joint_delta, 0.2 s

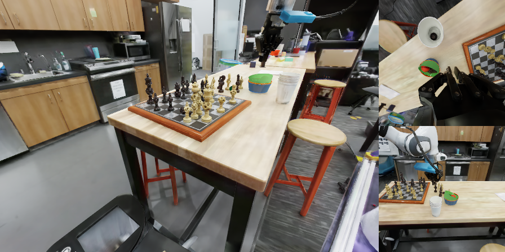R joints 4 0 -38 -119 5 129 -19, 498 -321 180, 15 -5 -99, 30 95 0, 18. Camera 156 423 273, 65 -58 -49, -68 -74 -2

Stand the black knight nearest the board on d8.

R496592511597563459348501
